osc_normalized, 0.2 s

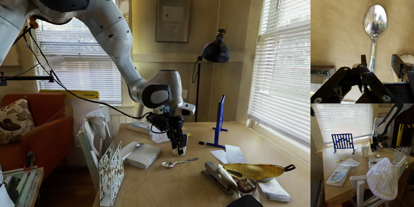R 636 85 75, 18 1 -98, -4 100 0, 45. Camera 266 -515 440, 39 89 -23, 92 -40 2

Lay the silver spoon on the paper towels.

[0.004, -0.001, -0.016, 0.000, 0.000, 0.000, 0.02]
